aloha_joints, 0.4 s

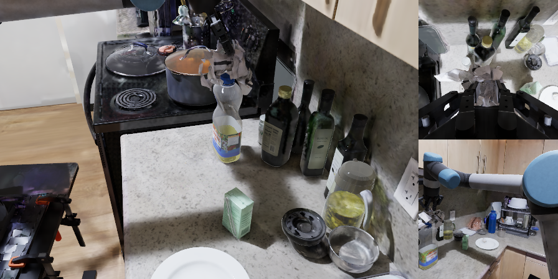R joints -173 -72 69 -113 -102 5, 701 172 366, 44 -16 -88, -4 -99 15, 28. Camera 578 -691 719, 7 80 -60, 100 -9 0
[-3.012, -1.259, 1.211, -1.966, -1.786, 0.084, 0.32]

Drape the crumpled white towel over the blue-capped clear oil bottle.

[-3.013, -1.266, 1.228, -1.975, -1.786, 0.083, 0.00]
